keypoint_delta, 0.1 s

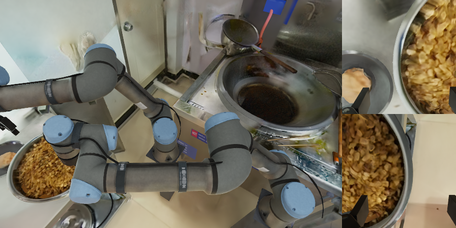R -369 742 332, -19 98 7, 87 20 -45, 88. L -715 732 496, 13 99 -9, 91 -15 -39, 88. Camera 963, 0 77 63, 100 0 0

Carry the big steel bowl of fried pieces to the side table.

R500500500 L500502501500500500500501500
